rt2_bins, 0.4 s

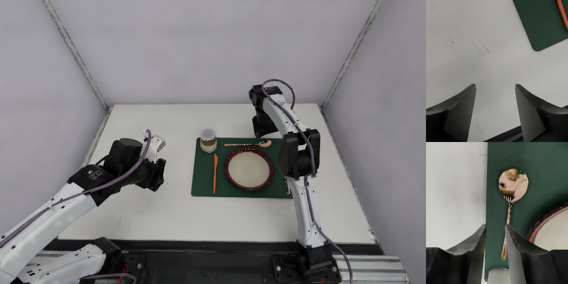R 507 -208 72, 19 -27 -94, -98 -5 -19, 28. L 244 179 162, 63 -29 -72, -42 -91 -1, 50. Camera -114 -34 796, 62 3 -78, 2 -100 -2

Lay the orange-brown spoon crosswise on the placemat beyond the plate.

0 104 94 145 119 142 155 148 128 128 128 128 128 128 107
